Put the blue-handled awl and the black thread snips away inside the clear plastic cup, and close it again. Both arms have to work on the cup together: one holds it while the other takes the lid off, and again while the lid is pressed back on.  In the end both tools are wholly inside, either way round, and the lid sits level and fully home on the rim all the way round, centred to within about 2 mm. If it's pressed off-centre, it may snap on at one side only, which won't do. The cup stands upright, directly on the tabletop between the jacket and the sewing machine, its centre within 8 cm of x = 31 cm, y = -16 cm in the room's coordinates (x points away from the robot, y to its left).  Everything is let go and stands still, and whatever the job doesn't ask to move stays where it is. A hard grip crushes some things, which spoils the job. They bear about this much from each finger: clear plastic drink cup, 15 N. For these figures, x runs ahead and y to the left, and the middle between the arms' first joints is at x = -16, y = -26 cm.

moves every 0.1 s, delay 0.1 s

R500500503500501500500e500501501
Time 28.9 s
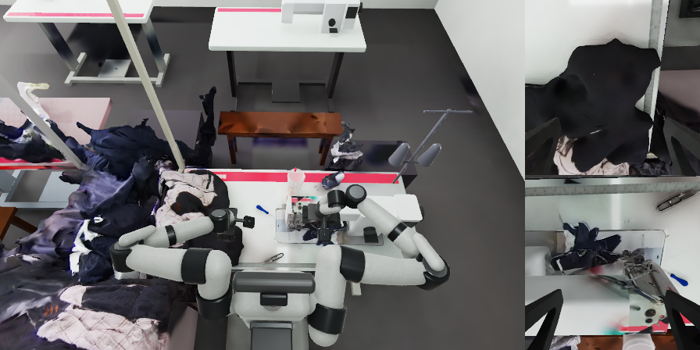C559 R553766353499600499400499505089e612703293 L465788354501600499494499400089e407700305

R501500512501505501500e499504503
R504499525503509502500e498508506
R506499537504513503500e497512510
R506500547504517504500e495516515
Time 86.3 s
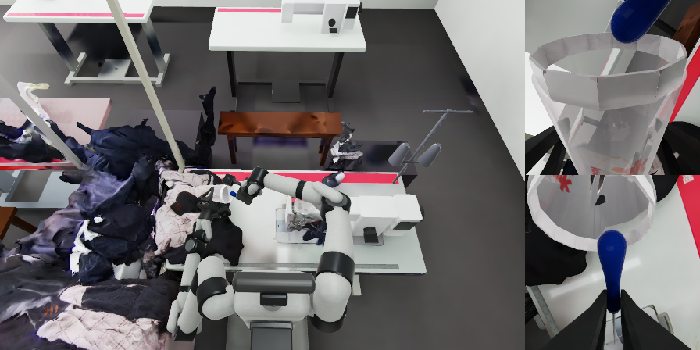C559 R474778388468594515539499592012e554702340 L451782397531504595544588482072e433775264

R464505499e467508501
R482502498e486504500
R493501498 L501498500
L500498500
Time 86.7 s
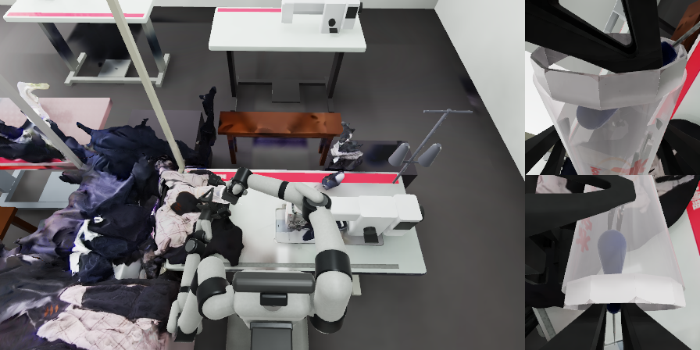C559 R462780388467593514537499593012e542705341 L451783396530505595544588481072e434775264

hold
R500499502
R500499502
hold
hold
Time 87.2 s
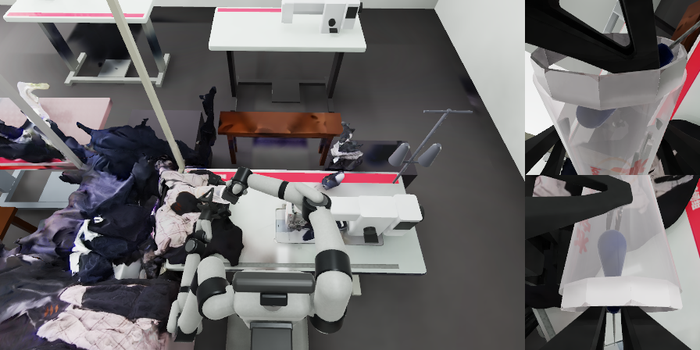C559 R462780389467593514537500593012e541705341 L451783396531505595544588481072e434775264

hold
R500500500500500500514
R500500500500500500509
R500500500500500500506
hold
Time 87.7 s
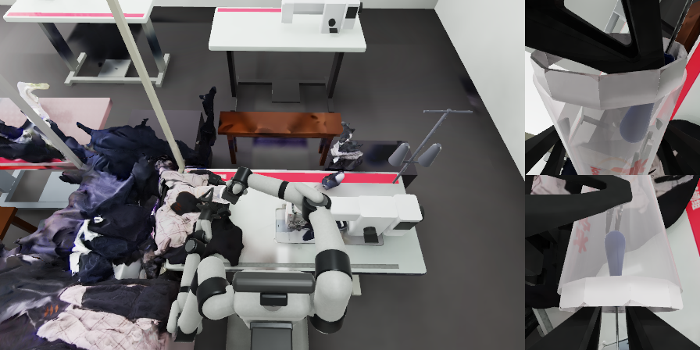C559 R462780389467593514537500593020e542705341 L451782396531505595544588481072e434775264

hold
hold
R504496498
R509493497
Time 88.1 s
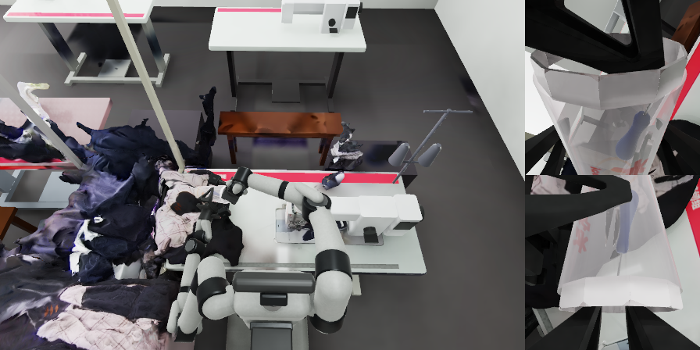C559 R463780389467593513537500593020e542705341 L451782396531505595544588481072e434775264

R512490496
R513489498
R512489498
R509492501501500500540
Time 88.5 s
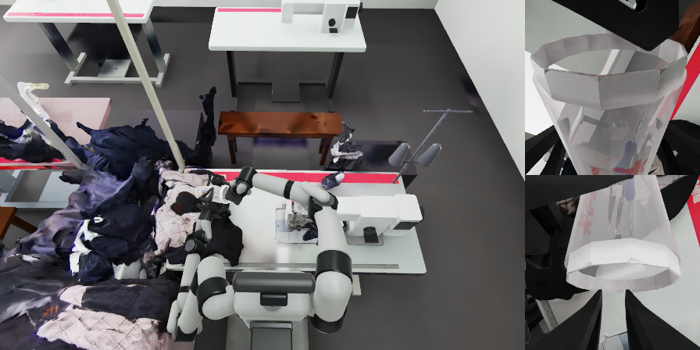C559 R467778387467593512537501593020e547704341 L451782396531505595544588481072e434775264

R507494503501500500540
R505494504501500500540
R503494502500500500527
R502495502501500500515
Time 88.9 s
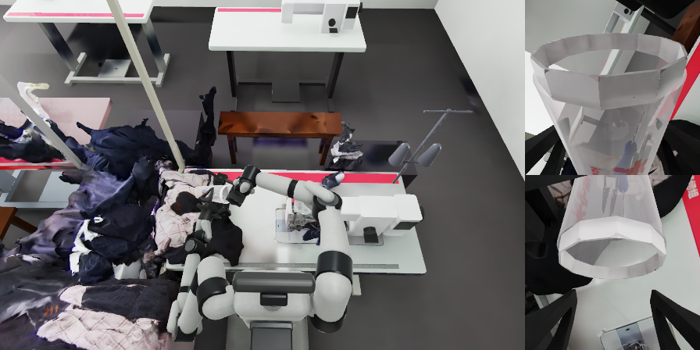C559 R470776387467594513538500593069e549702341 L451782396531505595544588481072e434775264

R503496502501499500505
R504496502
R504496503
R503496503
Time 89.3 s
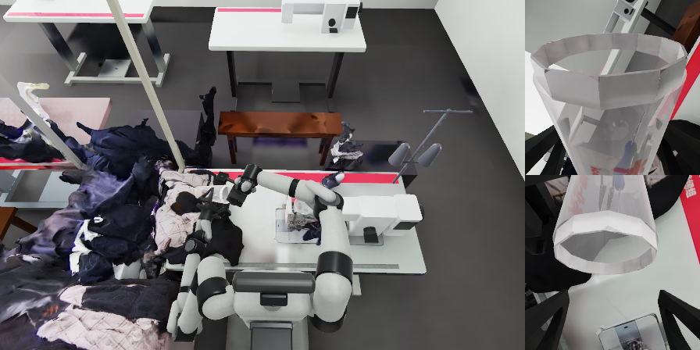C559 R471775388467594513538500593078e550702340 L451782396531505595544588481072e434775264

R502496502
R503496503
R503495502
R503495503
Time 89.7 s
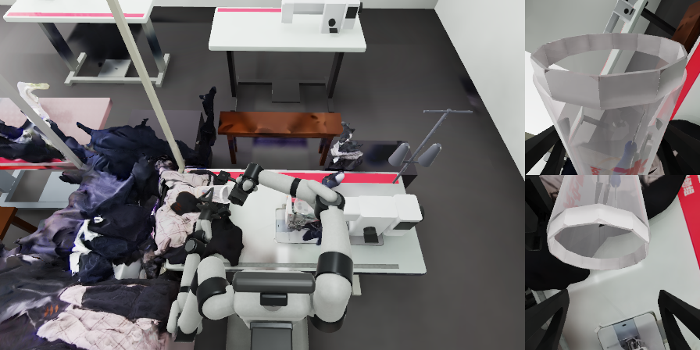C559 R472775389467594513538501593078e551701340 L451782396531505595544588481072e434775264

R502495502
R500496502501500501512
R499497501501500501512
R498497500501500500507
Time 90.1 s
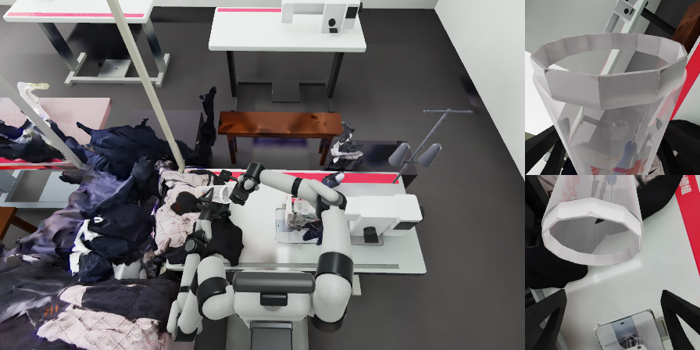C559 R474774390467594513538500593085e552700340 L451782396531505595544588481072e434775264

R499498500
R498498500
R499498500
hold
hold
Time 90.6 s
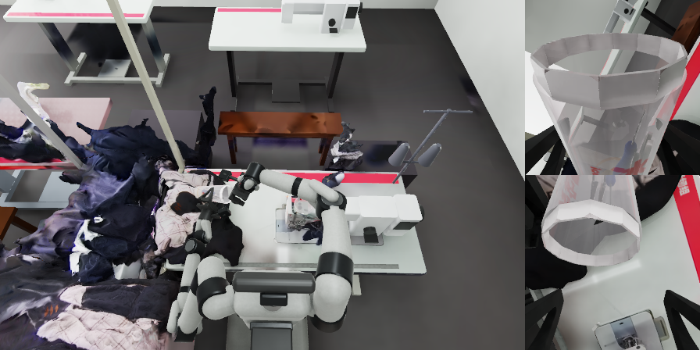C559 R474774390467594514538500593088e552700340 L451782396531505595544588481072e434775264

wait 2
R502500502501499500500e502498499
R507499508503497500500e506495498
R515498515507493500500e513490496
R527500519510490499500e520486493
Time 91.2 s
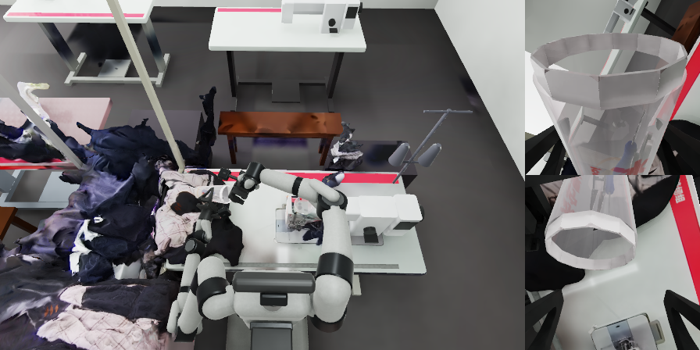C559 R473772392465592516534497594088e553698339 L451782396531505595544588481072e434775264

R535499518511486497500e525482490
R541496515512482496500e528478487
R546495508510478493500e530475483
R554498498507476490500e530474479
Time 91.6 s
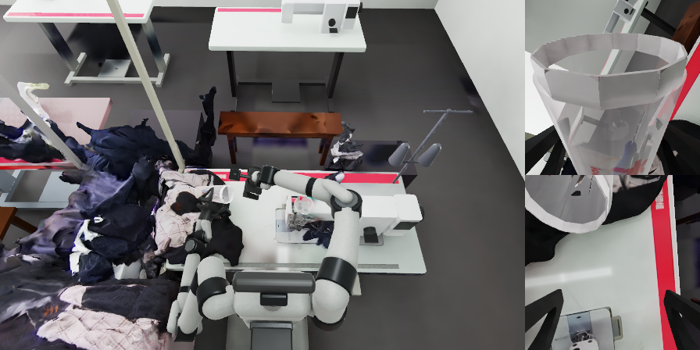C559 R486771397464591522511480597088e562691335 L451782396531505595544588481072e434775264

R559499489504474487500e530474476
R565502478501473484500e530475473
R567502472499474482500e527476471
R568503468496477482500e524479471
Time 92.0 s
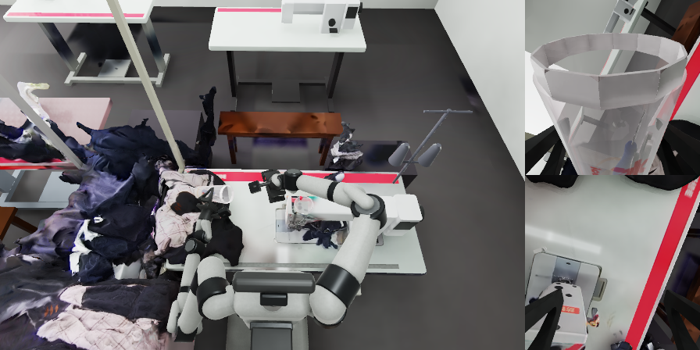C559 R509772390475596514468479592088e573681325 L451782396531505595544588481072e434775264

R563502468495480482500e520483473
R556502472495484484500e516486476
R544501477496488488500e512490482
R528501486497494492500e508495488
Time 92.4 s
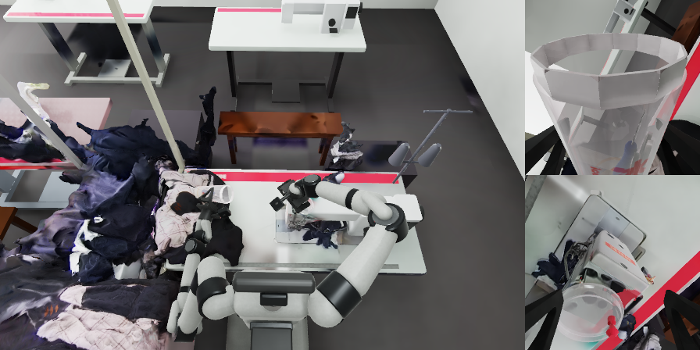C559 R531773377495600502441495581088e580675316 L451782396531505595544588481072e434775264

R513500494499498496500e503498495
R505501497
R503502498
R503502498
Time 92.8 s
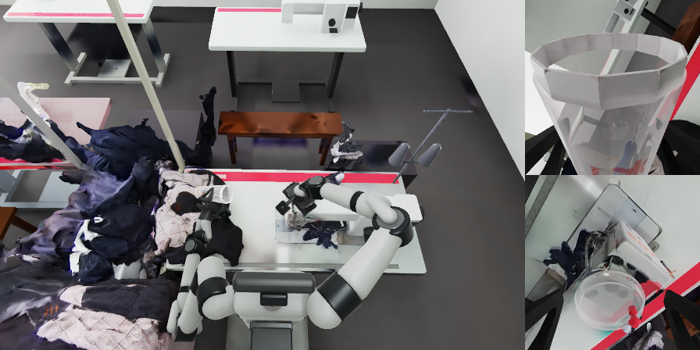C559 R536772374499600501439499579088e582673313 L451782396531505595544588481072e434775264

R503502498
R503502498
R502502499
hold
hold
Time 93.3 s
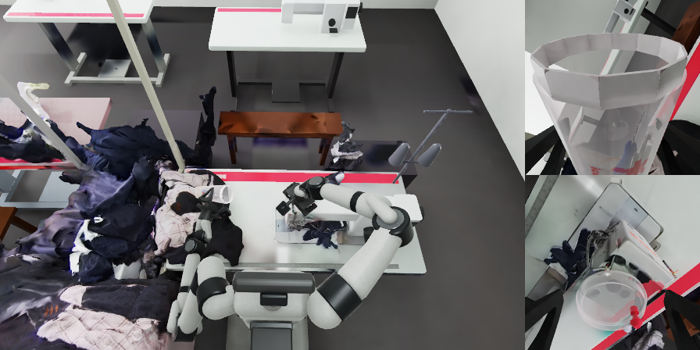C559 R536773374500600501438499579088e582673313 L451782396531505595544588481072e434775264

R501503500 L506502502499499497500
R501504500 L511504503498499493500
R502505501 L515505503497499491500
R502506500 L513506503497499491500
R501506500 L509503503498499494500
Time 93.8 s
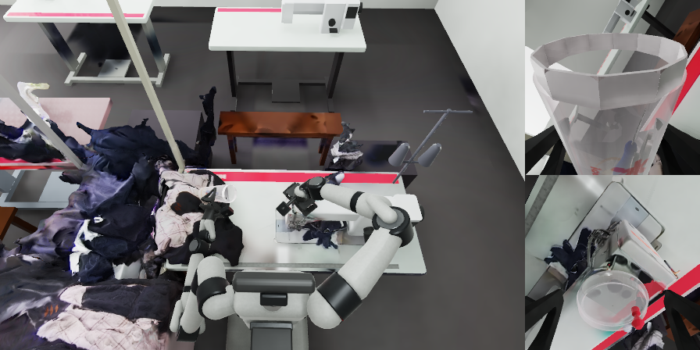C559 R537773374500600501438500578088e582674313 L455783397530504595552583480072e436776264

R501505502 L509504503498499494500
R501506503 L511506503497499493500
R501507502 L515507503496499491500
R501507501 L513508504496499491500
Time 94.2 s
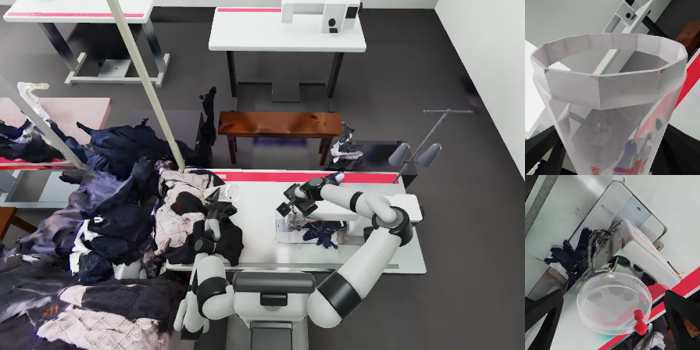C559 R537775374500600500438500578088e582674314 L459785398530504595559578478072e439778265

R500505501 L510504503498499494500
R501504503 L509505503498499494500
R501505503 L510509503496499492500
R501507502 L514510503496499491500
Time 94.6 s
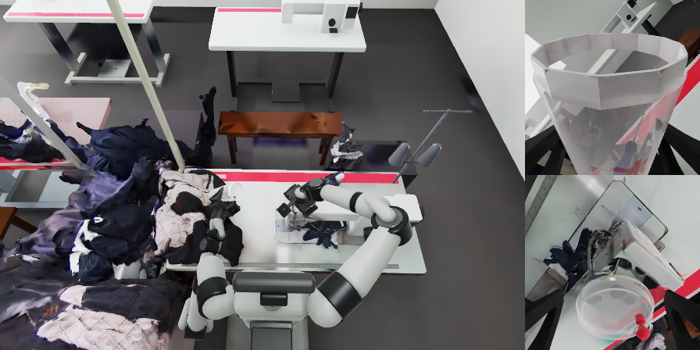C559 R538776374500600500438500578088e582675314 L463785399529504596566571477072e442779266

R501507501 L512512503495498491500
R501505501 L508510502496499494500
R502504503 L508510503497499494500
R501503503 L511512503496499493500
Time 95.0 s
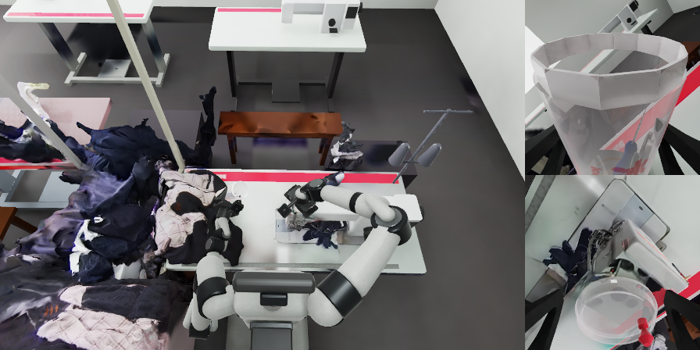C559 R538778374500600500438500578088e582676315 L468785400529504596573563475072e446780267

R502504503 L514515503495499491500
R501504503 L511518503494498491500
R501503503 L507516502495499494500
R501502503 L508515502496499494500
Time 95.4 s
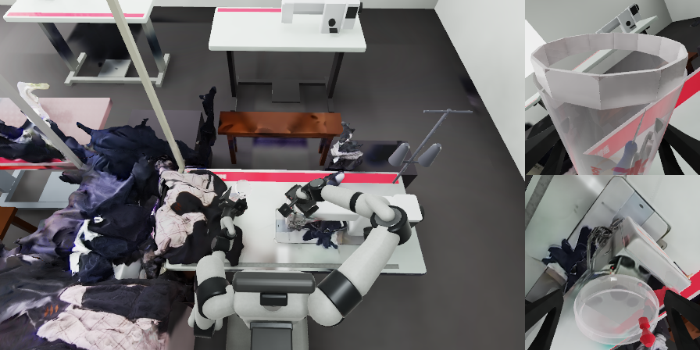C559 R539779375501600500438500578088e582676315 L473786401529504596580554474072e450781268

R501502503 L511517503495499493500
R502502503 L514518503494499491500
R501502503 L512516504495498491500
R501502503 L508514502496498494500
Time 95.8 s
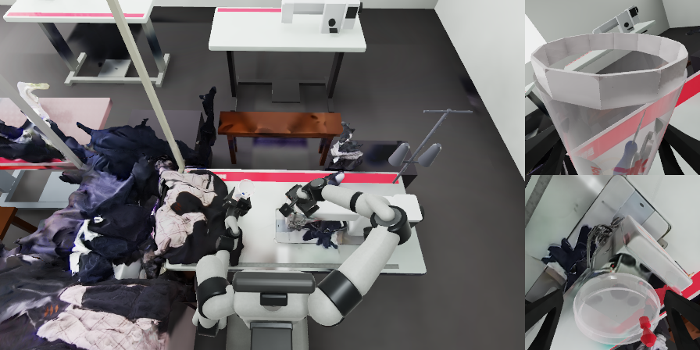C559 R540779375501600500438500578088e582677315 L478788402529504596585545472072e453782269

R501502503 L509515502496499494500e503501504
R501501504 L511516502495498492500e504501504
R502501504 L515518503494499491500
R502501504 L514516503495499491500
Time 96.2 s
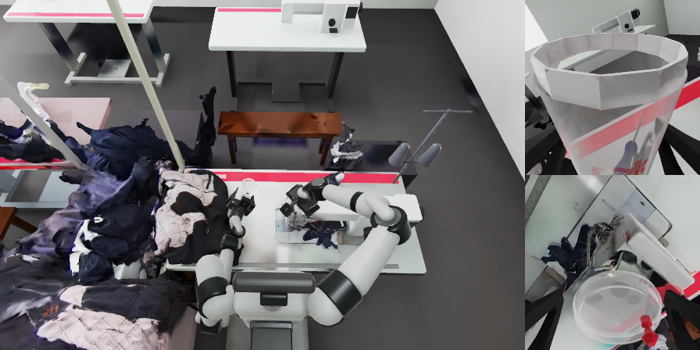C559 R540779376501600500438500578088e582677315 L482790403528504596589535472072e455783270

R501501503 L508515502496499495500
R501501503 L510515501495499495500
R501501504 L512516502495499493500
R502501504 L516516502495499491500
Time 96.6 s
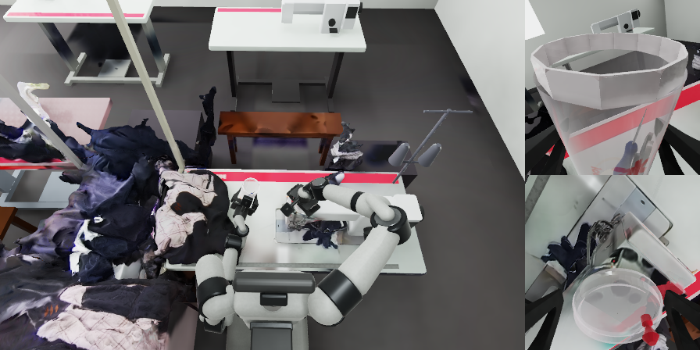C559 R541780376501600500438500578088e583677315 L486792404528505596592526472072e458783271

R502501504 L515517502494499491500
R501501502 L511514501495499494500
R502501503 L511517501496499495500
R502500503 L512519502496499493500
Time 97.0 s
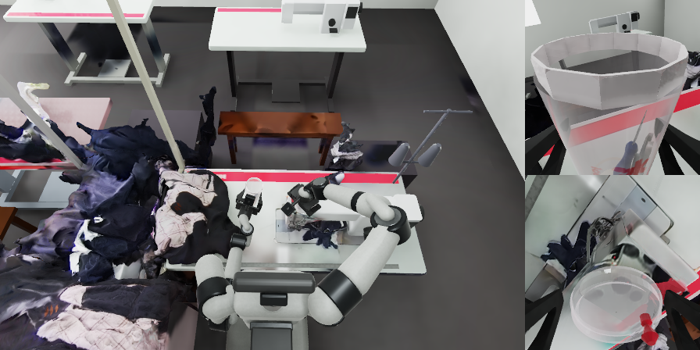C559 R542780376501600500438501578088e583677315 L490793405528506596595516472072e463783273

R502501503 L515520501495500492500
R502501503 L514516501496500493500
R502501503 L513515501496499494500
R501501503 L510514500497500496500
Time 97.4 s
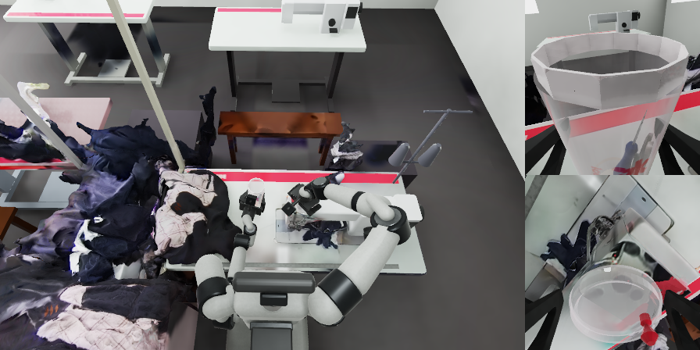C559 R542780377501600500438501578088e583677316 L494797406527507596596506472072e466784274

R501501503 L507514500498500498500
R502500503 L506517499
R502500504 L505519499497500499500
R502500504 L504517499497500498500
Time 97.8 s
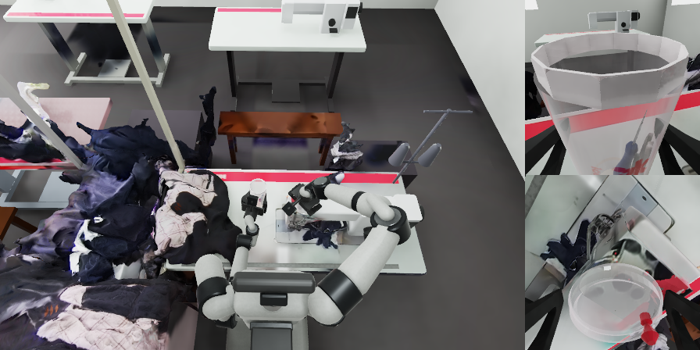C559 R543780377501600500437501578088e583678316 L496800406528507596596503472072e468784275

R501500504 L504515499
R500500503 L504515499
R501500504 L504516499
R501499504 L503514499
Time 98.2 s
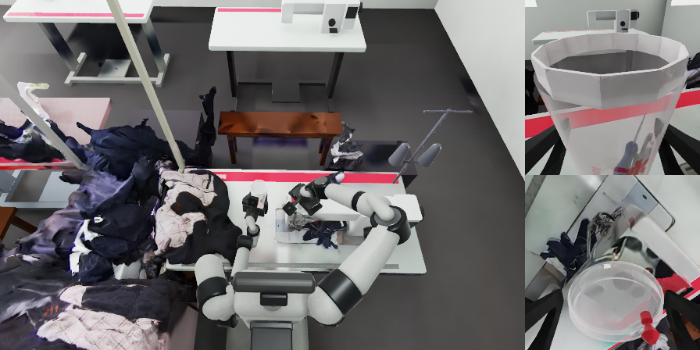C559 R543781377501600500438501578088e583678316 L497802406528507596596501472072e468784275

R500499504 L502512499
R500499503 L501512499
R501499503 L501515499
R501500504 L502515499
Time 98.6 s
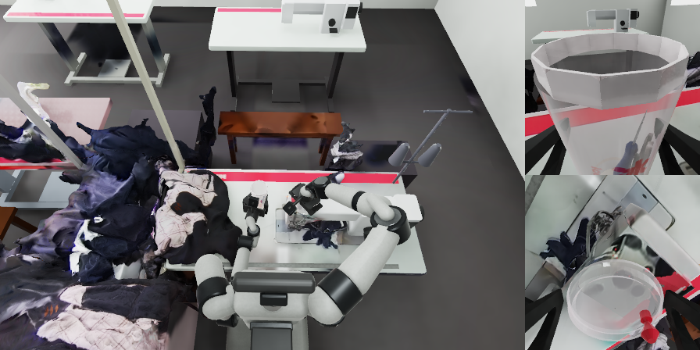C559 R543780378501600500438501578088e583678316 L497803406528507596596501472072e468784276

R502500503 L502514499
L502513499
L501514499
R501500501 L501515498
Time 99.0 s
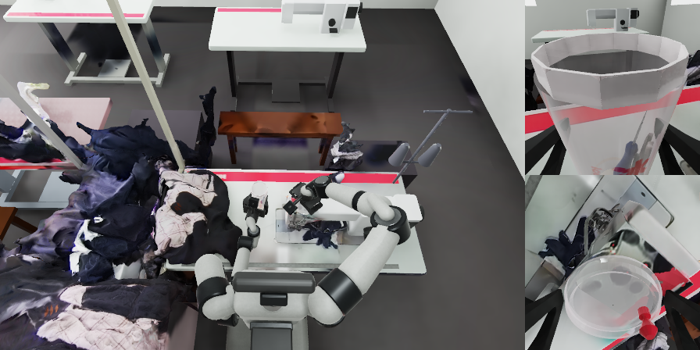C559 R544780378500600500438500578088e583678316 L497805406528507596596501472072e469784276

R501500502 L502515498
R501500502 L502514498
L502513498
L501511499
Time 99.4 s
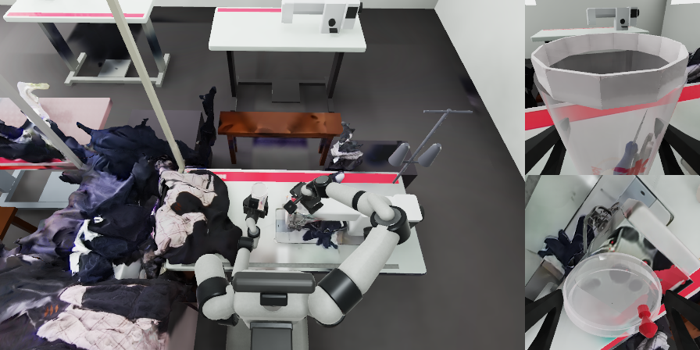C559 R544780379500600500438500578088e583678316 L497807406528507596596501472072e469784277

L502510499
L502509499
L502510498
L502510498
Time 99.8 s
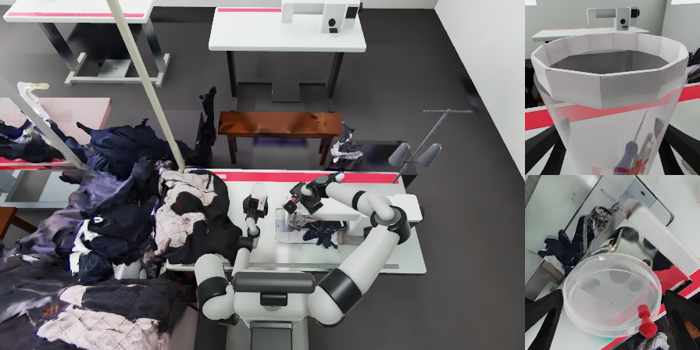C559 R544780379500600500438500578088e583678316 L497808406528507596596501472072e469784277

L501507498
L501504499
L500503499
L500503499
L500503499
L500503499
L500503499
L500502499
hold
R500500500500500500495
R500500500500500500495
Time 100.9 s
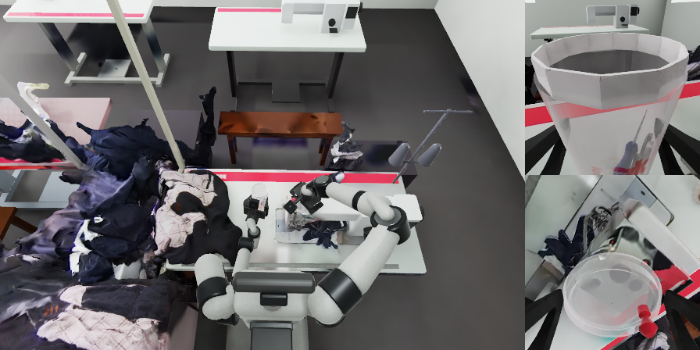C559 R544780379500600500438500578088e583678316 L497809406528508596596501472072e469784277

R500500500500500500494
hold
hold
hold
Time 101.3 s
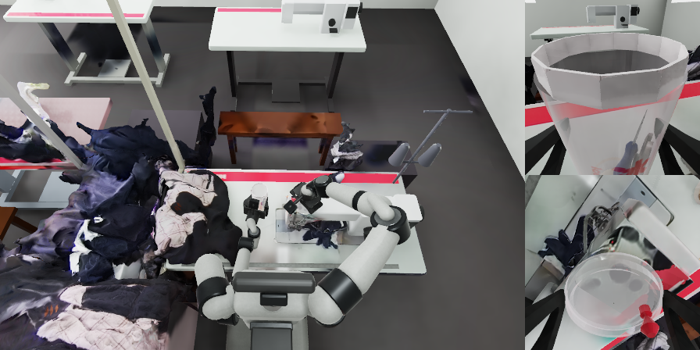C559 R544780379500600500438500578084e583678316 L497809406528508596596501472072e469784277

R500500500500500500495
R500500500500500500507
hold
hold
hold
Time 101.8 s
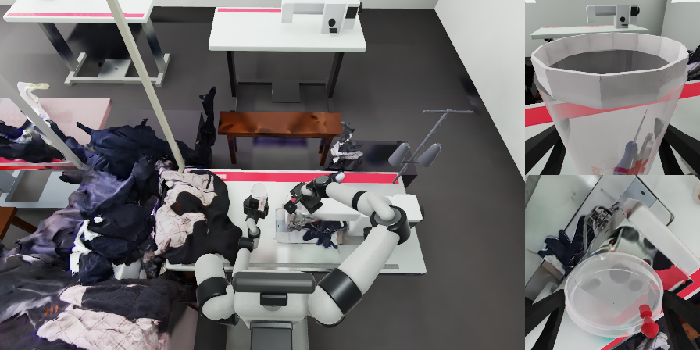C559 R544780379500600500438500578084e583678316 L497809406528508596596501472072e469784277

R500494500
R500488500
R500484500
R500481501
R498482499
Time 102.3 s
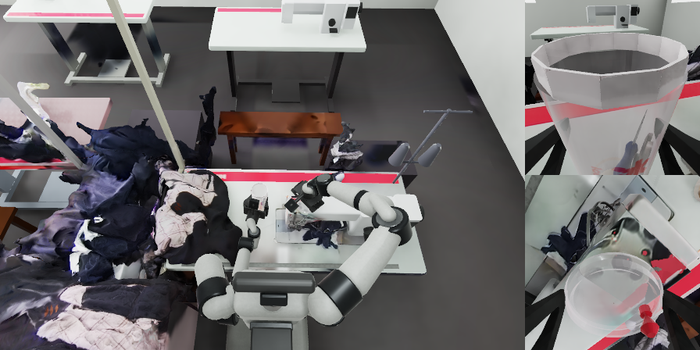C559 R545777379501600500438501578084e583677315 L497809406528508596596501472072e469784277

R498489499
R498495499
R498498498
R498498498
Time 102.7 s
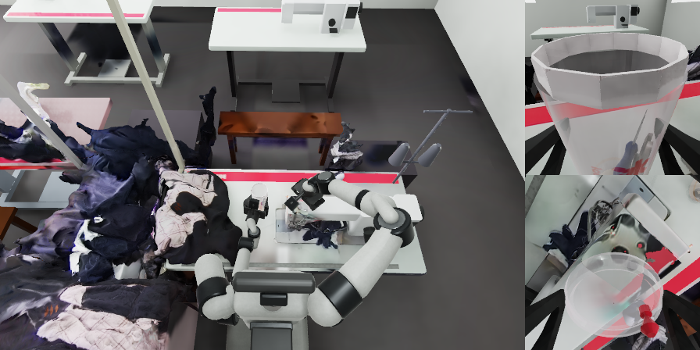C559 R545774379501600500438500578084e583675313 L497809406528508596596501472072e469784277

R498498498
R498498498
R500499499
hold
hold
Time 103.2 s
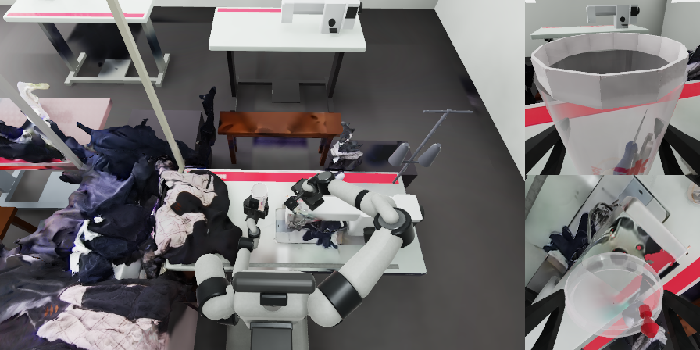C559 R544773379501600500438500578084e583675314 L497809406528508596596501472072e469784277

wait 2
R496500505500499499500e497503505
R483501517500496498500e489509517
R464502533501492497500e479517531
R445507539501489498500e469527541
R432511535500489499500e463533542
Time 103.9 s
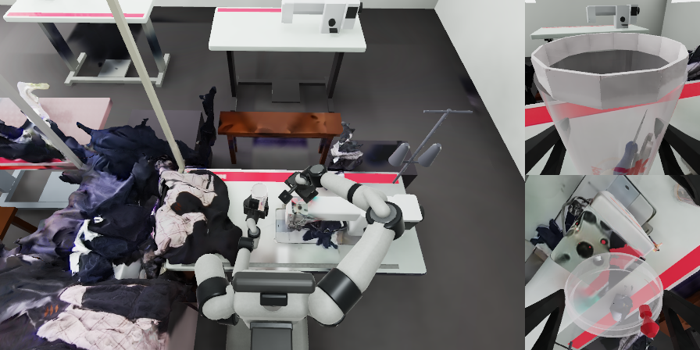C559 R536772389503600502434501575084e578679320 L497809406528508596596501472072e469784277

R427512528499491501500e460536538
R430511520498493502500e461534531
R444510511497496502500e467529522
R465509504497498502500e479519512
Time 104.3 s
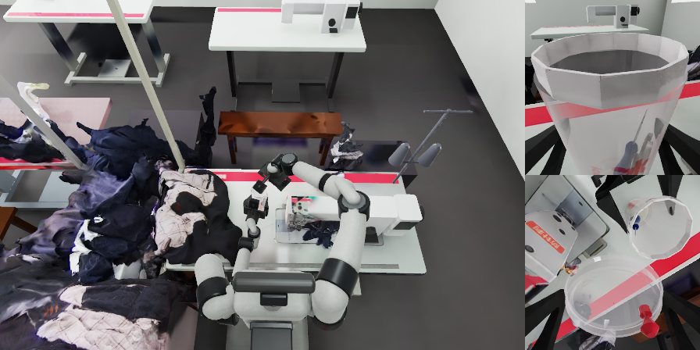C559 R510773401502600502426500567084e565691334 L497809406528508596596501472072e469784277

R486507501e491509505
R500504502
R502502502
hold
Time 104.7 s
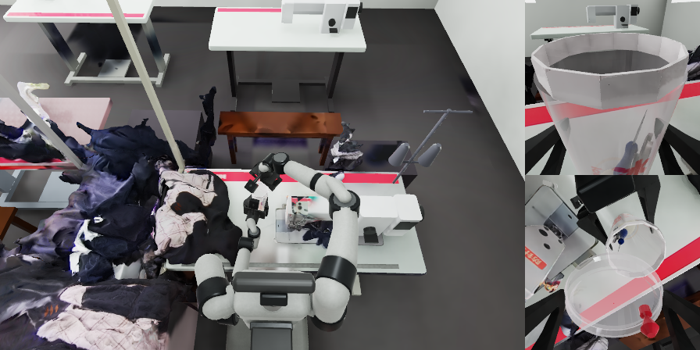C559 R503775402500600500425500566084e560694337 L497809406528508596596501472072e469784277

hold
hold
R492513503e491510504
R477533506e475524509
R468540502e470529510
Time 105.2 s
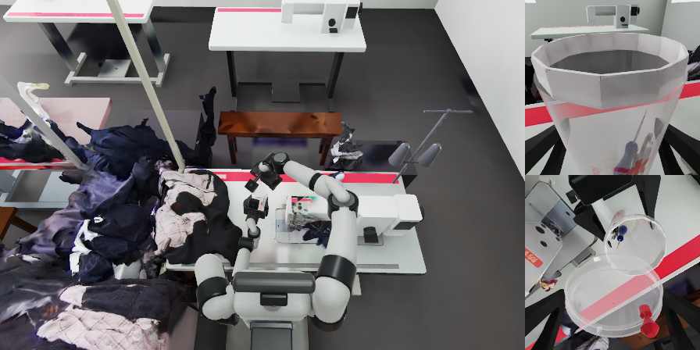C559 R503778404502600500426501567084e558696338 L497809406528508596596501472072e469784277

R474524495e482518505
R488505498
R499497504
R501498504
